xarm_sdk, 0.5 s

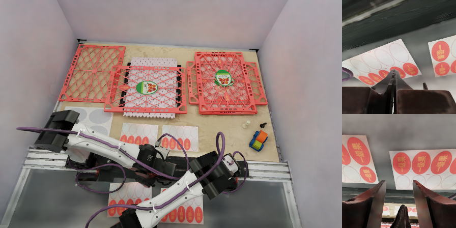R -177 28 60, 2 -3 -100, -5 100 -4, 43. L -86 37 70, 0 1 -100, -37 -93 -1, 0. Camera -180 -47 867, 46 0 -89, 5 -100 2
right.set_servo_cartesian([-177.4, 28.2, 59.8, -178.0, 0.9, -177.0])
right.set_gripper_position(413)
left.set_servo_cartesian([-86.1, 36.8, 69.9, -179.5, 0.5, -22.0])
left.set_gripper_position(0)

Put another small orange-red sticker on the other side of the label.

right.set_servo_cartesian([-177.4, 28.2, 59.8, -178.0, 0.9, -177.1])
right.set_gripper_position(420)
left.set_servo_cartesian([-88.2, 35.6, 61.1, -179.5, 0.6, -18.8])
